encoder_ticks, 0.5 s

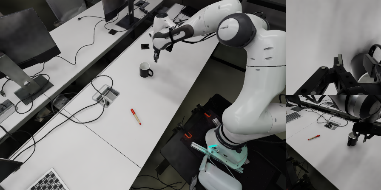R joints -38 45 27 -93 -27 132 -29, 665 -168 132, 0 0 -100, -50 87 0, 40. Camera 138 455 929, 39 -35 -85, -67 -74 0
1621,2563,2361,984,1742,3551,1721,40

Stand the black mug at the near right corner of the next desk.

1668,2604,2359,1060,1740,3516,1743,40
